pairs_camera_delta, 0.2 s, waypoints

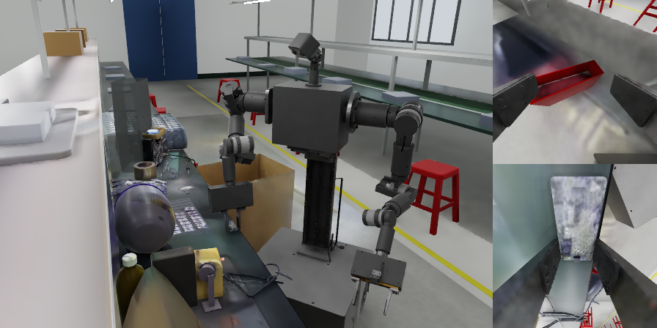R -49 231 1433, 6 98 20, 94 -12 32, 36. L 385 442 1211, -36 85 -39, -88 -16 46, 86. Base. Head -43 49. Camera 730, 0 -94 -34

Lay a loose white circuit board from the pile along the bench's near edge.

R: position x=+0 y=+5 z=+4 rotation rx=+0.4 ry=-0.2 rz=+0.0 grip=+15 | L: position x=+0 y=+0 z=+0 rotation rx=+0.0 ry=-0.1 rz=+0.1
